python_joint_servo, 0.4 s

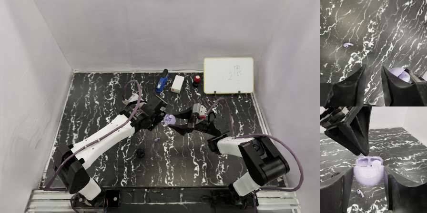R joints 23 93 30 78 -51 8, 294 -32 207, 25 95 16, 96 -27 7, 50. L joints -46 92 85 -54 -23 -84, 297 44 198, 59 -4 -81, 56 -70 44, 25. Camera -123 31 975, 53 -1 -84, -1 -100 0
right.servo_j([0.399, 1.625, 0.516, 1.362, -0.882, 0.141])
right.gripper.move(0.050)
left.servo_j([-0.802, 1.614, 1.482, -0.948, -0.407, -1.472])
left.gripper.move(0.025)

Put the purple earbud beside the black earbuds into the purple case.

right.servo_j([0.394, 1.620, 0.502, 1.301, -0.895, 0.145])
right.gripper.move(0.038)
left.servo_j([-0.754, 1.397, 1.142, -0.494, -0.362, -0.996])
left.gripper.move(0.036)
